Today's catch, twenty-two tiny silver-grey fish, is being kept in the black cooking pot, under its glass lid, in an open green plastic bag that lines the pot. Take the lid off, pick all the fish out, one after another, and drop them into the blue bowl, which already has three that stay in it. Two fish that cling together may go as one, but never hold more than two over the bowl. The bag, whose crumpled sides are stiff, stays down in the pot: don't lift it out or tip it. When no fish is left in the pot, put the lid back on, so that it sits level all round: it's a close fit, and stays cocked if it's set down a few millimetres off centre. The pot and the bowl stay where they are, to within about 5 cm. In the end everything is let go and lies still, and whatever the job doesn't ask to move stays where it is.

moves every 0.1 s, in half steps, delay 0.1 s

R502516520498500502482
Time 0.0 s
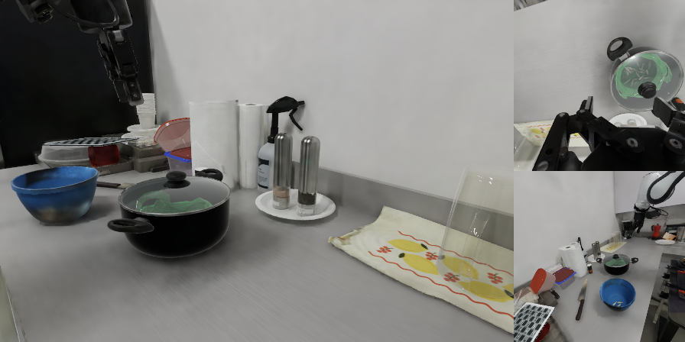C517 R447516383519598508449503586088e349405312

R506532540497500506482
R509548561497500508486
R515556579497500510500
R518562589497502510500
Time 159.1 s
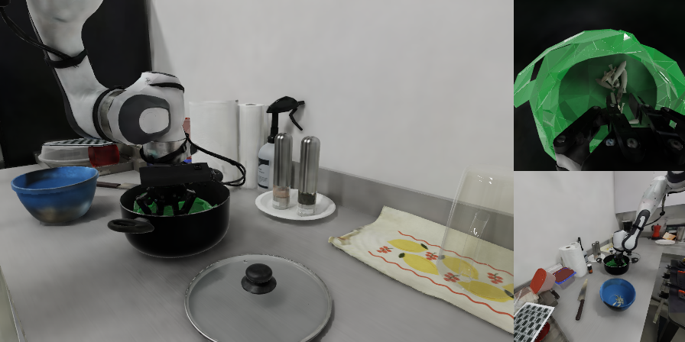C517 R448590415499600500408499460025e408440349

R504514502
R506512501
R506508501500500496475
R506506499500500496475
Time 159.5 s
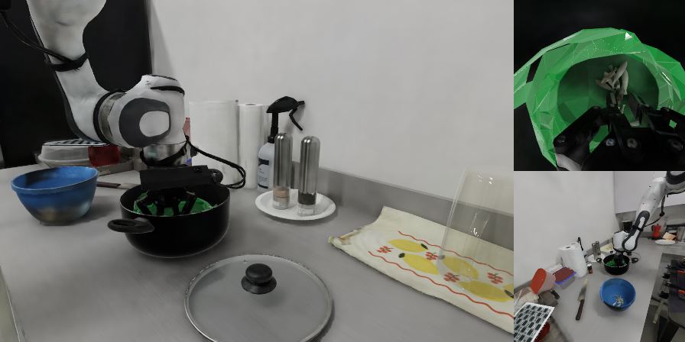C517 R448591416499600500408499460021e408441349

R504508500500500498479
R502508498498500498490
R500482500498502498493
R498454500498502498493
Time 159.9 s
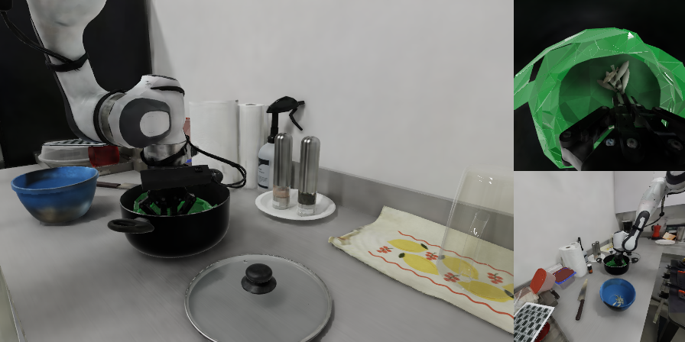C517 R449591416499600500408500460007e408440349

R487420505498502498493
R475388511
R455362513
R437346511
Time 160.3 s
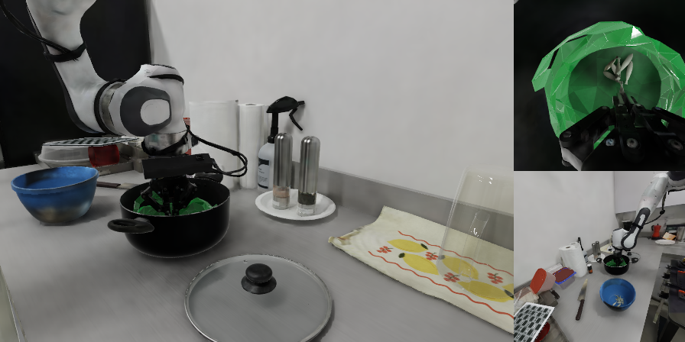C517 R449582420502600502409502459007e404436348

R432350505496502504493
R433362497496504504493
R450404485496502504493
R465444476496502504493
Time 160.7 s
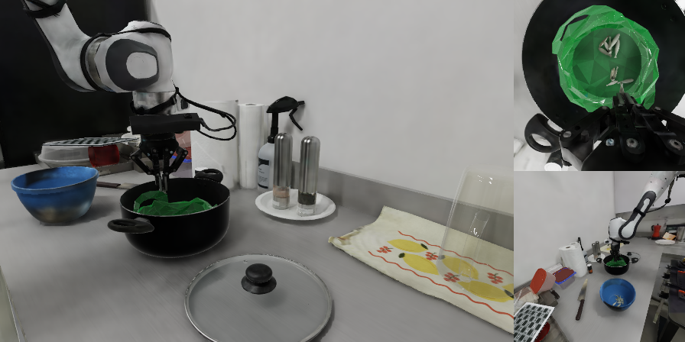C517 R442563425502600502409502460007e396426345

R475474471496502504493
R481490472497502506493
R481494476497502506493
R484490480497502506493
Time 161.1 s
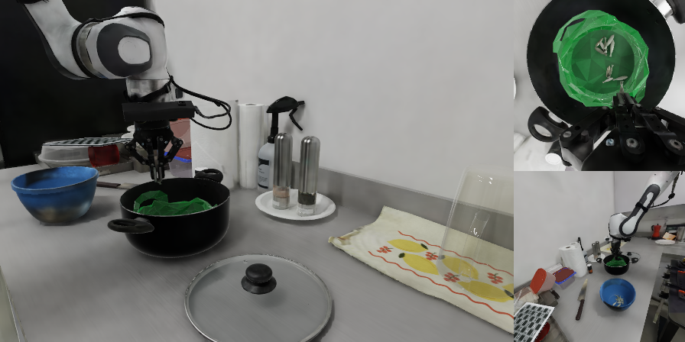C517 R441561424502600501408502460007e392423343

R486488485
R491486489
R493490495
R496494496
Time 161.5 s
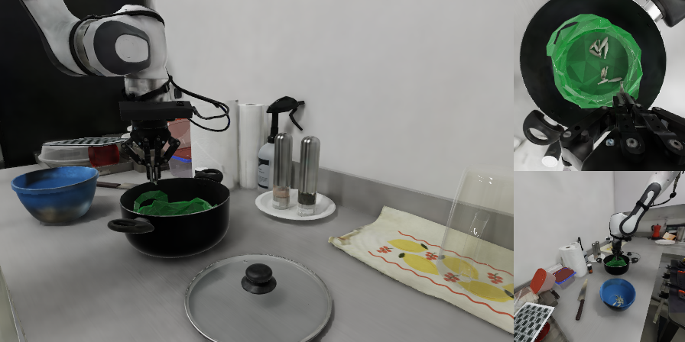C517 R439559422500600500408499461007e392422342

hold
hold
R502504502
R504504502
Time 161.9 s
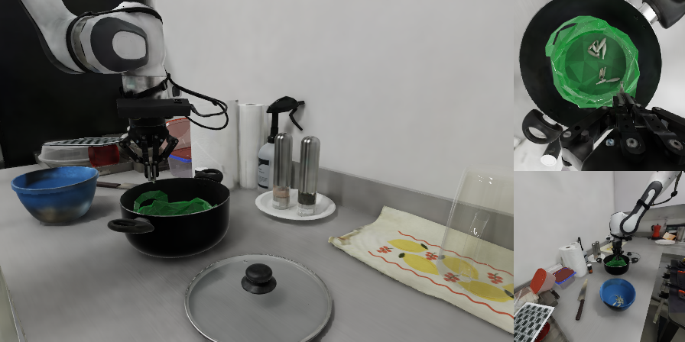C517 R439559421500600499408499460006e391421342

R504502504
R504502504
R502502504
R502502504
R502502504
R502502504
R479502510
R456502517502502500493
R430502526
R411502530500506498493
R403500531502508498493
R403496529502510496493
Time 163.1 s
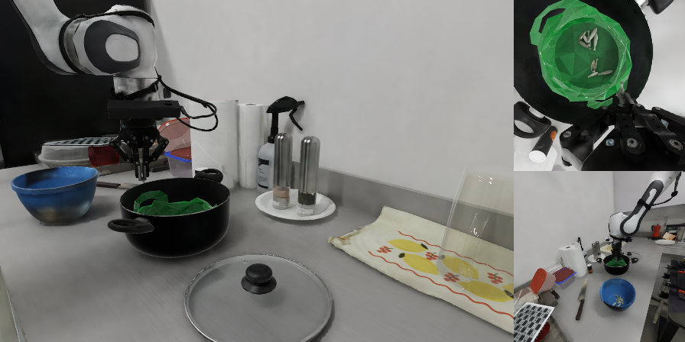C517 R429560426498600499408497460006e389421344

R406492524502510496493
R410490520502510496493
R410490520503508494493
R410490520503508494494
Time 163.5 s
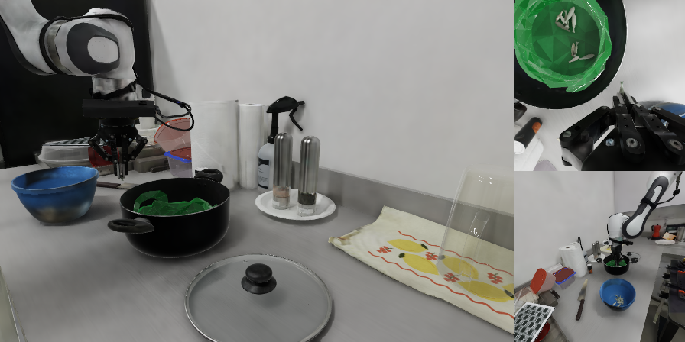C517 R415560430498600498408497462006e385420346

R408492520503510494494
R410492522504510496493
R412492522504508496493
R412492522504508496493
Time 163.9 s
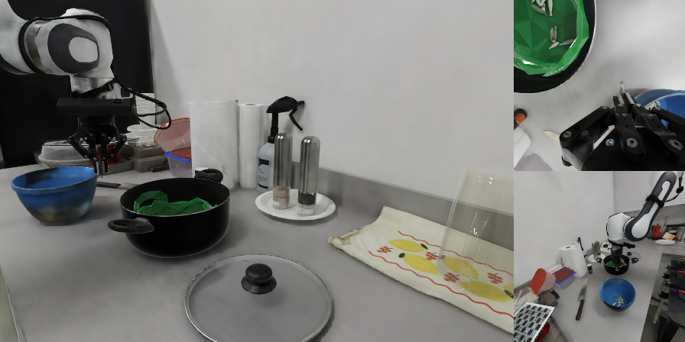C517 R402560434498600499407497464006e381419348

R412494522504508496494
R412496522503510494493
R412504524503510494493
R416512523503508494494
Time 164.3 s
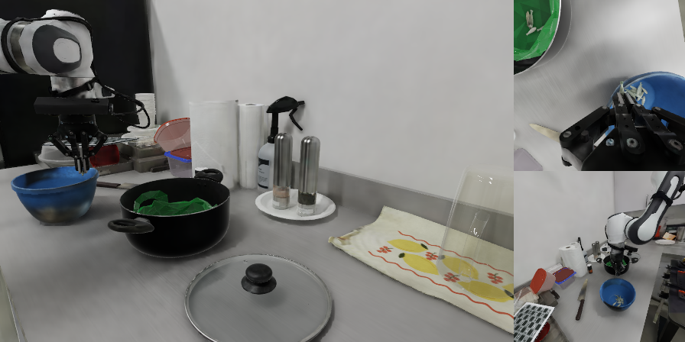C517 R388560437497600498406497467006e377419351

R424530520503508494494
R430546522504508496493
R442568518504508496494
R452582519504508498493
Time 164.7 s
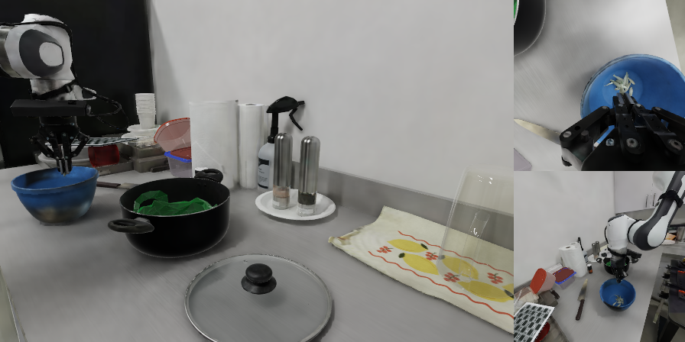C517 R377564440499600499405498469006e375420355

R464590518504508498494
R472592519504506498494
R484566520504506498493
R492540519504504498493
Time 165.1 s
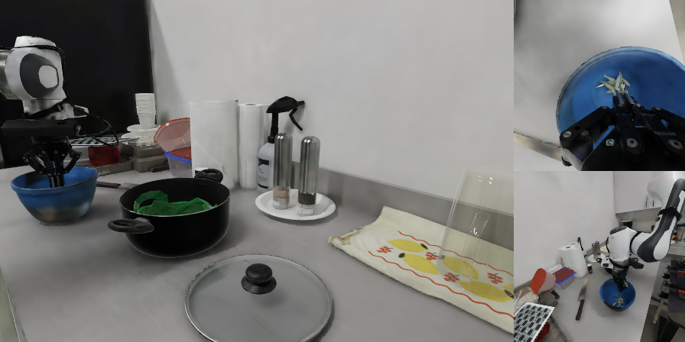C517 R371576440498600498404498471006e376425361

R508492517504504496520
R519456512504504496520
R533430504504506496518
R541414491502506496508
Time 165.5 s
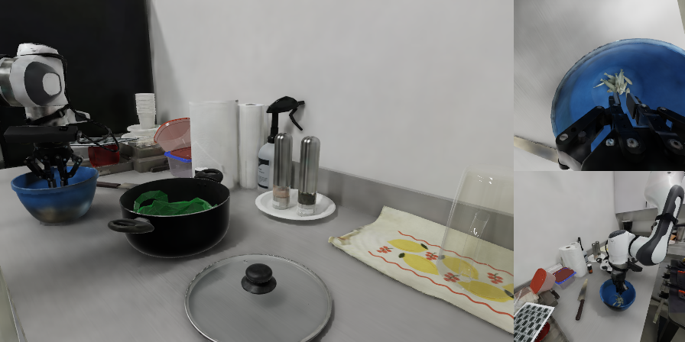C517 R372575442498600500404498472022e377426362

R554412480500504496500
R563418469500504496500
R570436460
R576452456498504498500
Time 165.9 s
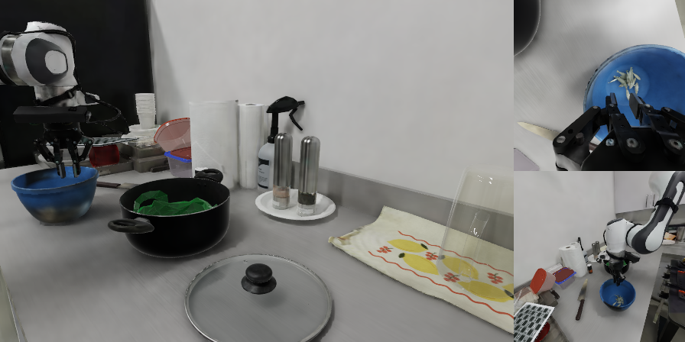C517 R381564442499600501403499475026e376421356

R580470455
R582482457
R582490459500502500500
R582494461500504500500
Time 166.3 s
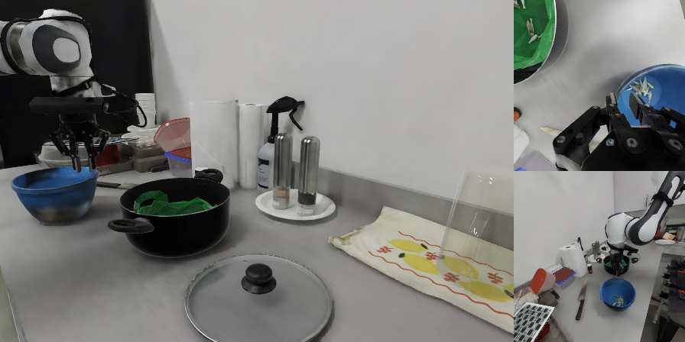C517 R396560437499600500403499476026e378418350

R584494463
R585494465
R587492468500504498500
R590492472
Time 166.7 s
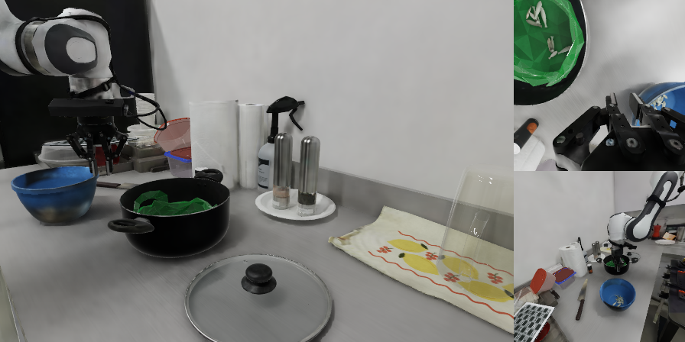C517 R409560431499600500402499478026e381418347

R590492474
R592494474498504498500
R592498476
R590504478
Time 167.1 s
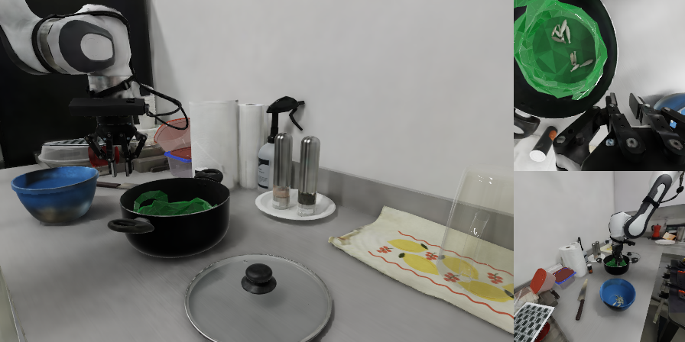C517 R421559427500600500402500480026e384419345

R588518480500504502500
R587528482
R561528489
R552536494
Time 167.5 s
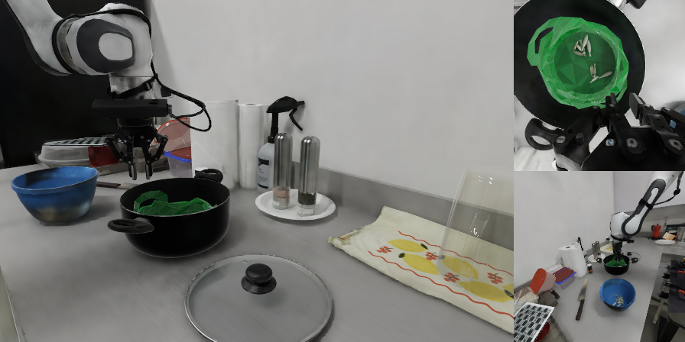C517 R435560422500600500402500482026e389421344

R544540497498502500500
R542540499
R536534500
R534532502
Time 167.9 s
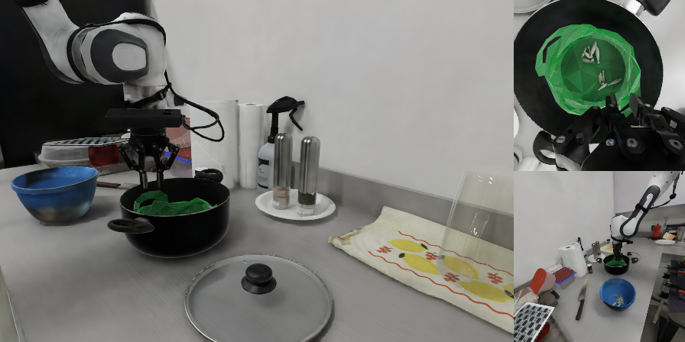C517 R440565421499600500401499484026e393424345

R530530503
R528528503
R528526501502500496500
R526526503
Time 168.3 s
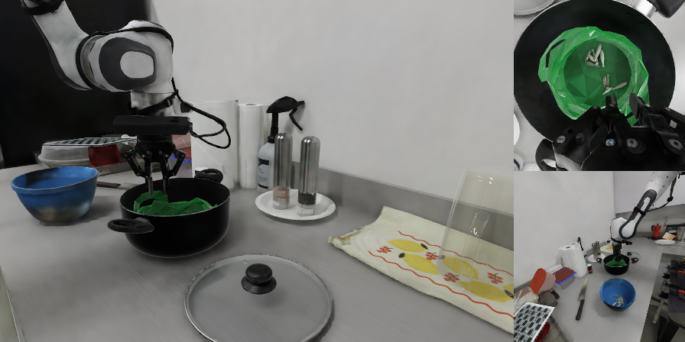C517 R443567420498600499401498484026e395426346

R526524503
R526524503
R525522503
R521518504
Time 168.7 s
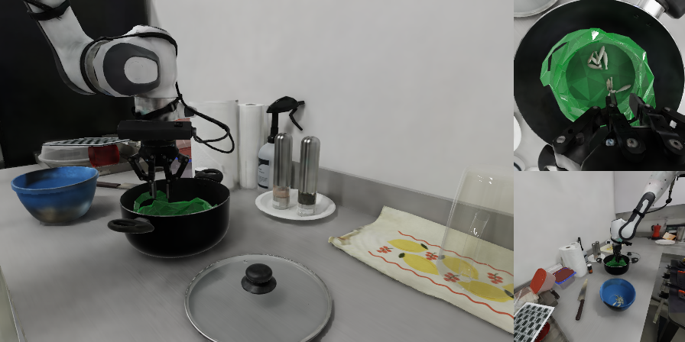C517 R444569420498600499401498485026e396427346

R517514504
R515512506
R513510507
R511510505
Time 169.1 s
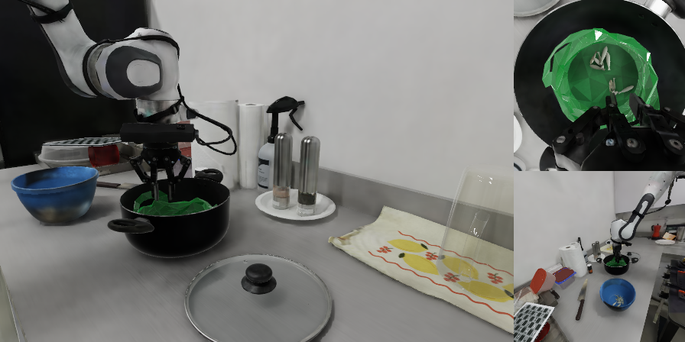C517 R446570420499600500401499484026e397428347

R506508503
R504504502
hold
hold
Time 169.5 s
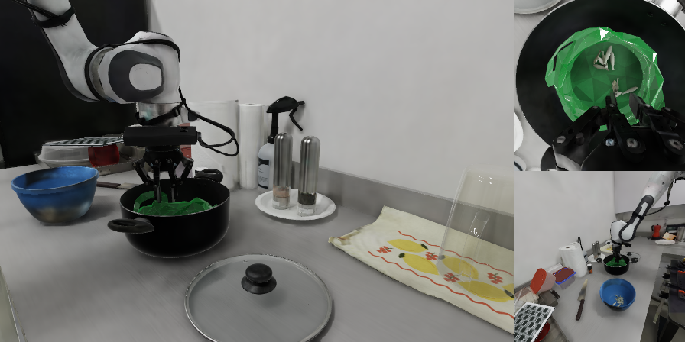C517 R447572420500600500401500483026e398429347

hold
hold
R496498500
R496498500
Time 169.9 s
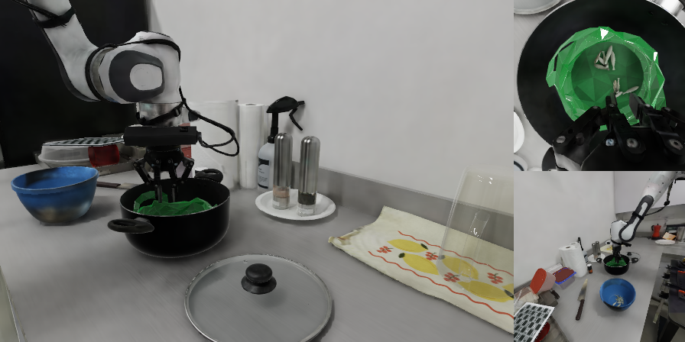C517 R447572420500600500401500484026e398429347

R496498500
hold
hold
hold
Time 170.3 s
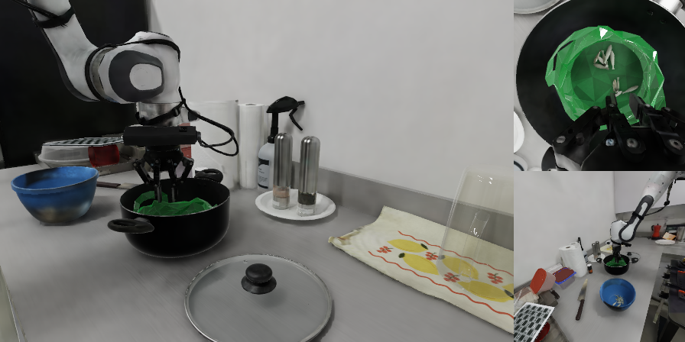C517 R447572421500600500401500484026e398430347

R500498496
R500498496
R500522496
R500544496
R500570496
R498588500
R498596502
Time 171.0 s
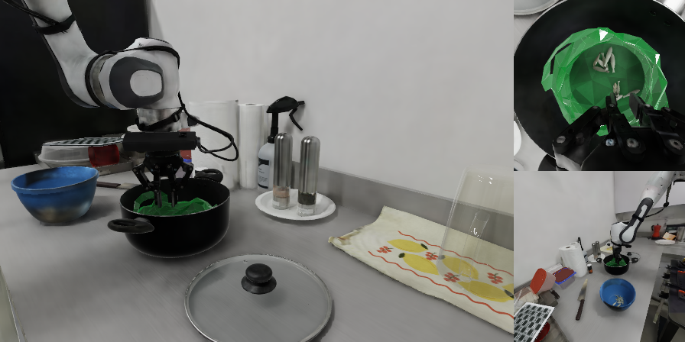C517 R446577419501600499401501484026e400432349

R501596506
R505570510
R507544511
R509522511
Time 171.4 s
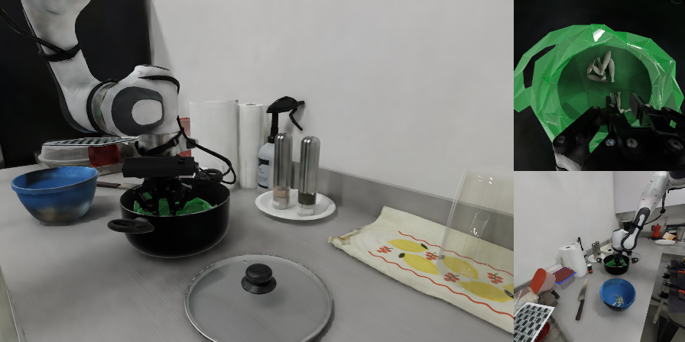C517 R445589418500600499401500484026e403438352

R509508511
R507506509
R503506506
R500512504
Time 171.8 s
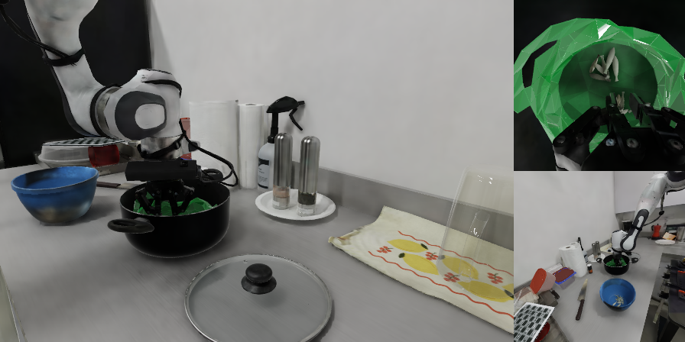C517 R447589420500600500401500484026e404439353

R500514500
R500514500
R500514500
R500512500
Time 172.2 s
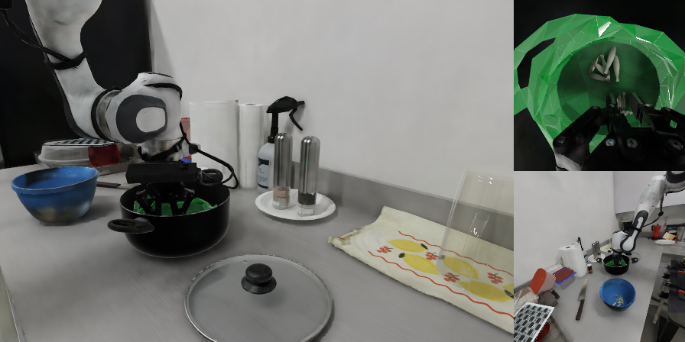C517 R447591420500600500401500484026e405440354

R500512500
R500508500
R500506500
R500506500500500502474
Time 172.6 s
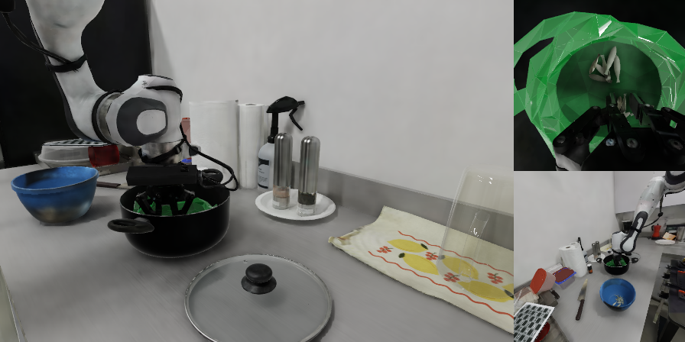C517 R447591420500600500401500484026e405441354

R500506500500500502474
R498502498500500502478
R498502496500500502488
R496476498500500502490
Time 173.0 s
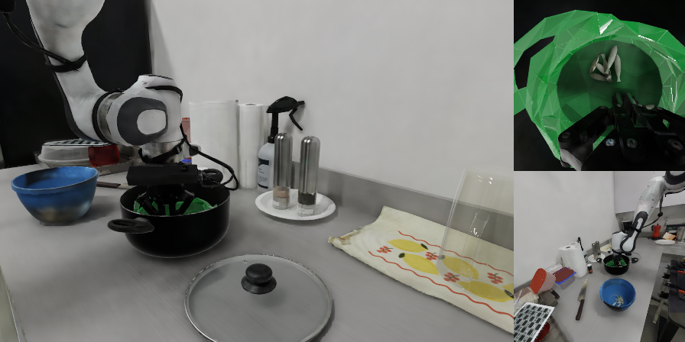C517 R447591420500600500401500484009e405441354

R494450499500500502491
R488416503498500502491
R478386504
R464360504
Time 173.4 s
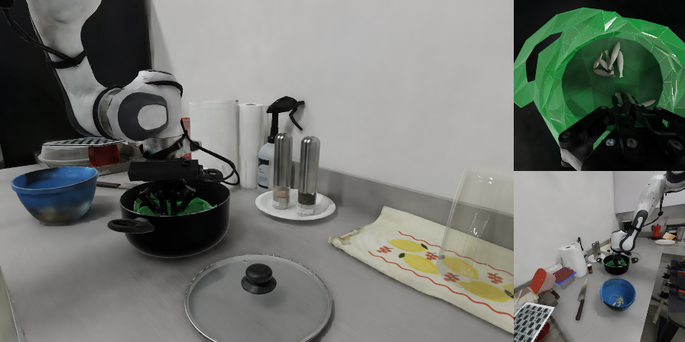C517 R448586423502600501401502483009e403438353

R452344501
R447348496497502506491
R444360488497500506491
R455402479497500506491
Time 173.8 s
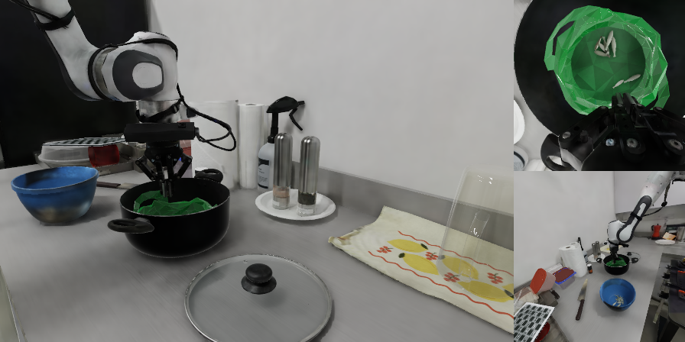C517 R445566428502600501401502485009e396429349

R463442472497498506491
R472474469499498506491
R475490471499498506491
R477492474499498508491
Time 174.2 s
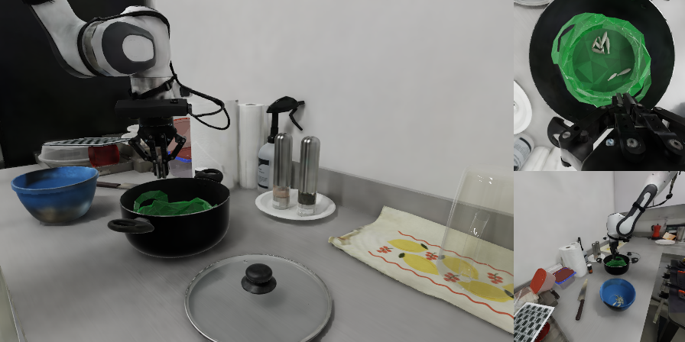C517 R443560427503600500401503485009e392424346

R480490480499498506491
R484486484
R489486487
R493490493
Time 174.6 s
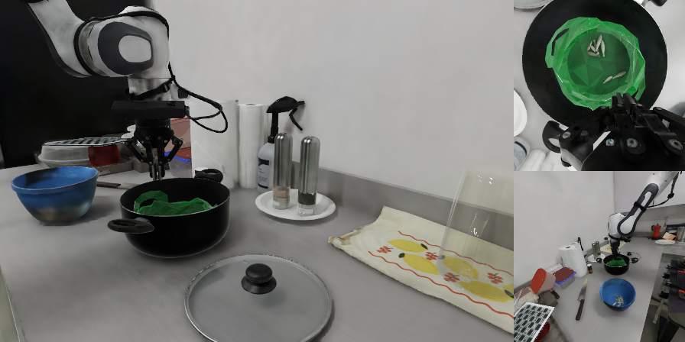C517 R441559425500600500401500484009e391423345

R496494496
hold
hold
R502504502
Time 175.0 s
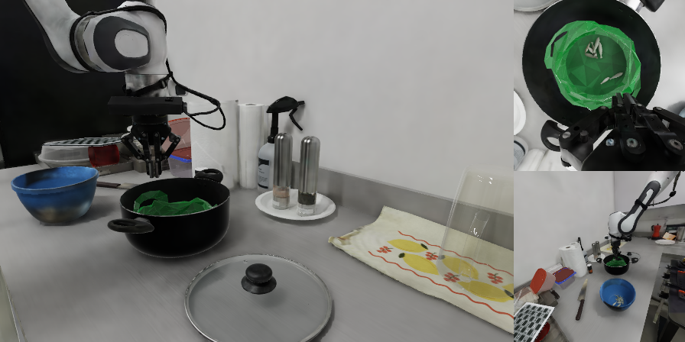C517 R440558424500600499401500484009e390422344

R502504502
R502504504
R502504504
R502504504
R502504504
R502504504
R502504504
R479504508500506500491
R455502515500510500491
R430502522502514500491
R410500528502518500491
R402496527502520498491
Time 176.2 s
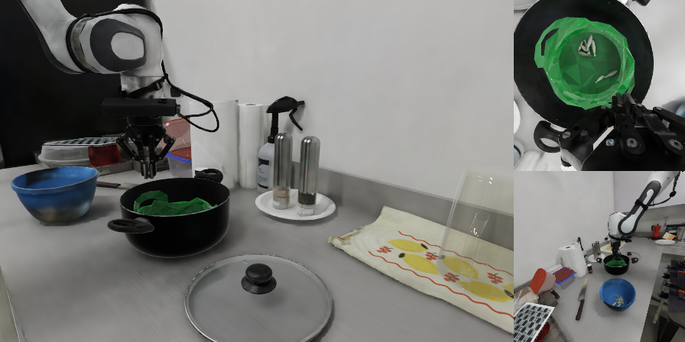C517 R433560426498600499401498488009e389422346

R404492525502520496491
R406488520504522496491
R407486518504522496491
R409486516504522496491
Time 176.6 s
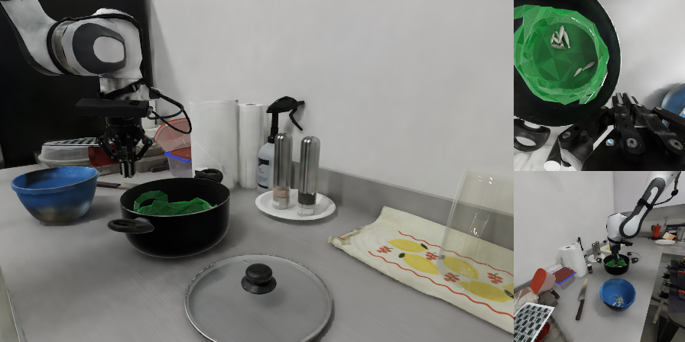C517 R419560431498600498400498496009e385421348

R409486516504522496491
R409486518504522496491
R409486518504522496491
R407486518504522496491
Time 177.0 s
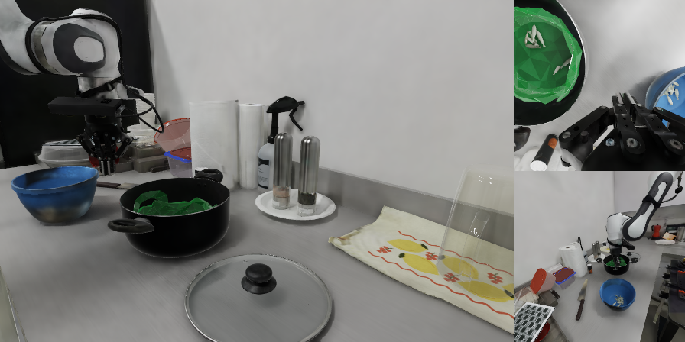C517 R406560434498600498400498505009e380419350

R409488518504522496491
R409488518504522496493
R410490520504522496495
R412500520504520496495
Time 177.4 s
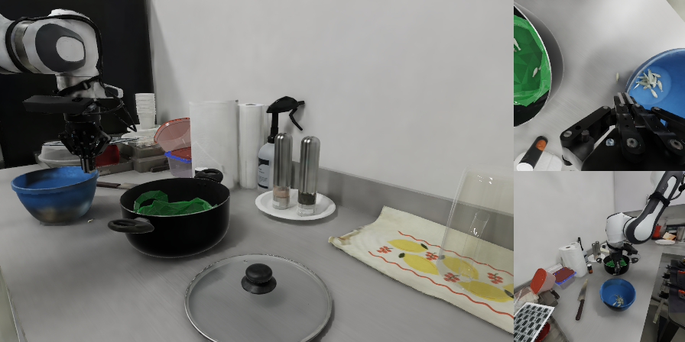C517 R392560437498600498401498513004e375418351

R414508519506520495500
R421526517506520495496
R429542516504520496496
R443562514504520496496
